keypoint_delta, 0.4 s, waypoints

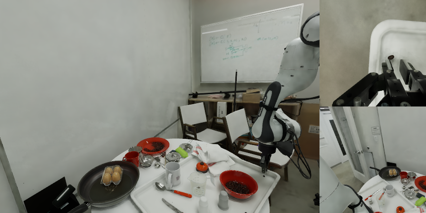R 519 560 710, 0 100 0, -72 0 -69, 19. Camera 606, -2 24 97, 100 6 0

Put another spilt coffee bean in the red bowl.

R503515496499500501499500501
